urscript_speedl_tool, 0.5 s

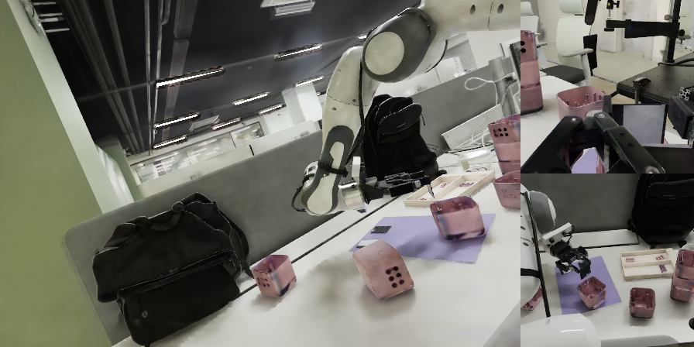R 400 225 710, 92 3 -38, -38 1 -92, 53. Camera 399, -3 7 100, 93 36 0

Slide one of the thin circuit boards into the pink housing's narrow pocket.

speedl(in_tool([-0.029, 0.002, 0.001, -0.01, 0.02, 0.00]), a=5)
rq_move(213)
